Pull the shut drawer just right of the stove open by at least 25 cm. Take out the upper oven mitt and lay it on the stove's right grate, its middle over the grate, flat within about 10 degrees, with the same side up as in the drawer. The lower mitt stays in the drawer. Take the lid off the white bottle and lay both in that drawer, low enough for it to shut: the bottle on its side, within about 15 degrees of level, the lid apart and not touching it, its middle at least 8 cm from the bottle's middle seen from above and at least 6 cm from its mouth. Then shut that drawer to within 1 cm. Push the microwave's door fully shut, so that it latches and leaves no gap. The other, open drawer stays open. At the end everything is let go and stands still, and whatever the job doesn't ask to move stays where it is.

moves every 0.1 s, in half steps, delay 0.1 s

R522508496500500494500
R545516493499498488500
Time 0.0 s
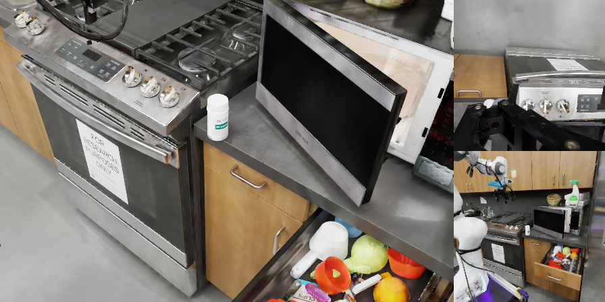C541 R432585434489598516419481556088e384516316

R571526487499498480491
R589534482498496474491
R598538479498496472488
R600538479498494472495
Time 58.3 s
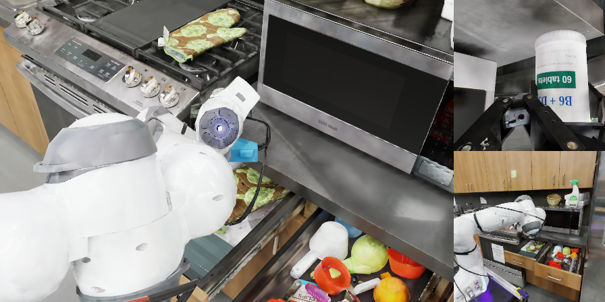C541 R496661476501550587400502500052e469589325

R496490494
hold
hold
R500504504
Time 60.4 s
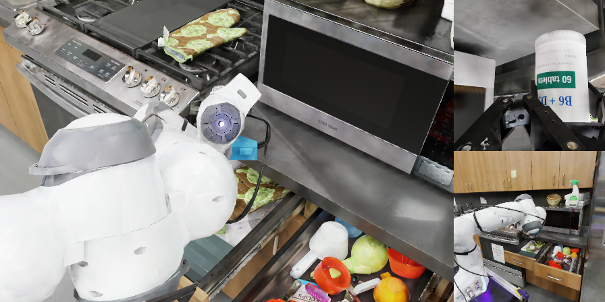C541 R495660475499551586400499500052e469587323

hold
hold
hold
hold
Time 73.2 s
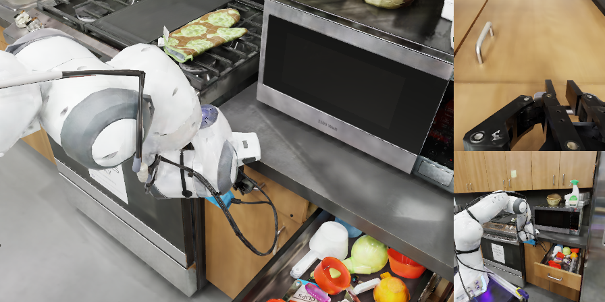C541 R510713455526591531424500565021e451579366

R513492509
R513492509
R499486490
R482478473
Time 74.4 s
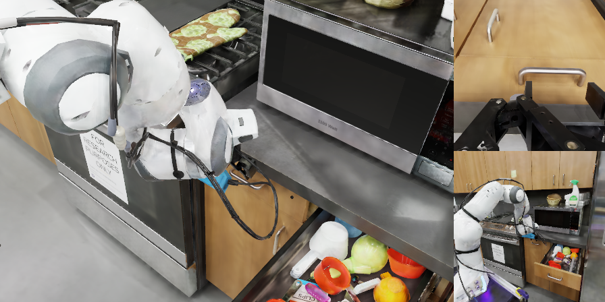C541 R507692451528590534423500563067e446561361

R461470453494502506516
R469486458494502504507
R473496462494500504500
R476498464494500504500
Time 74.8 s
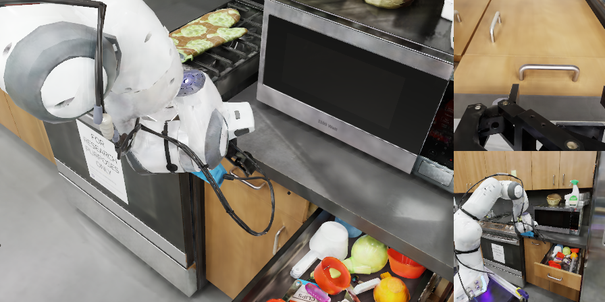C541 R505687449527590533423500564088e445555358

R478496466494500504500
R482494471
R484496477
R487498487
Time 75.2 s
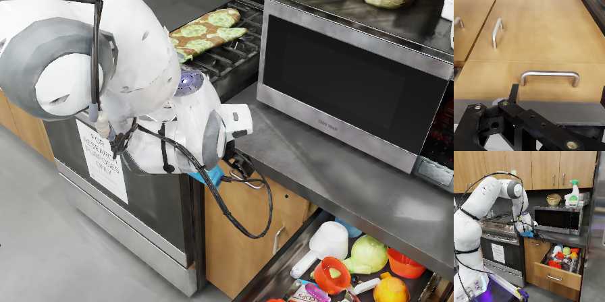C541 R503687446526591532423500564088e444554357

R492500493
hold
R502504504
R504504504
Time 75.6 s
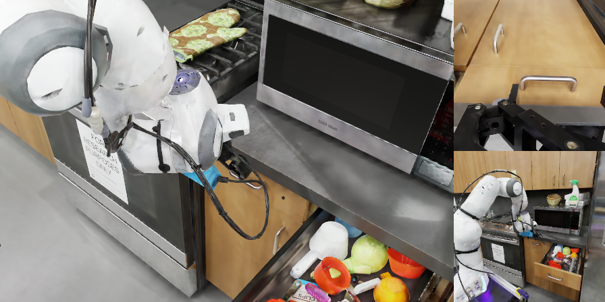C541 R501687444526592530423500564088e443552356

R504504504
R504504504
R504504504
R504504504
R504504504
R504504504
R504504504
R504504504
R504504504
R504504504
R504502504
R502502504
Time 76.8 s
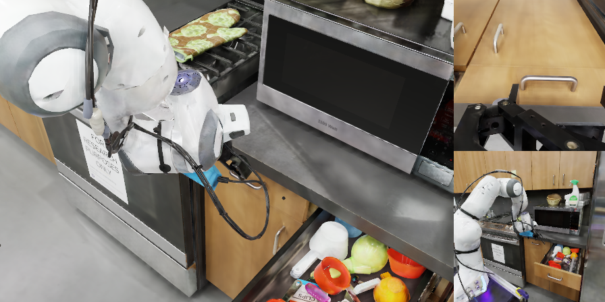C541 R502687444526592531423500564088e443552356

hold
hold
hold
hold
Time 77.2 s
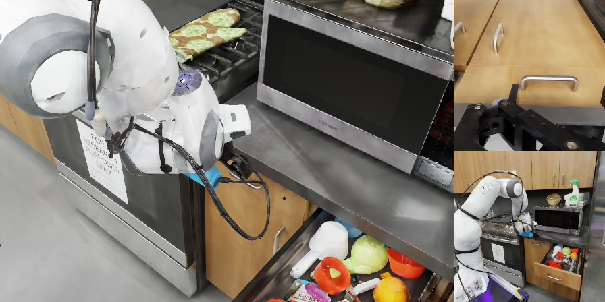C541 R502687445526592531423500564088e444553357

hold
hold
hold
hold
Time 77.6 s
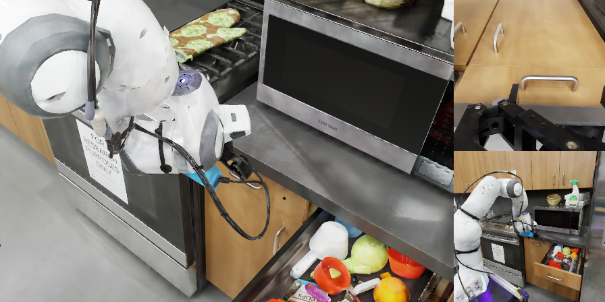C541 R502687445526592531423500564088e444553357

done
